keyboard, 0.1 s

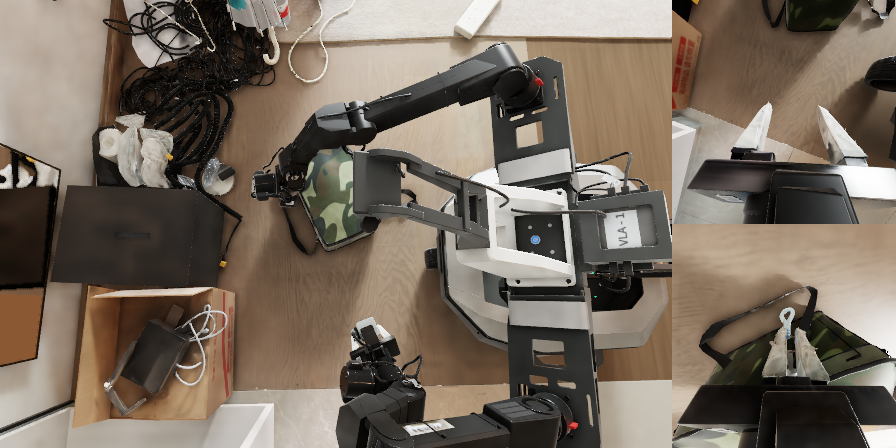R -149 1084 300, -20 97 11, 2 -10 99, 10. L 74 917 -98, -18 87 47, 93 0 36, 59. Camera 1193, 0 98 18, 100 0 0

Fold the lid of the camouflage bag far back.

R> a1 x10
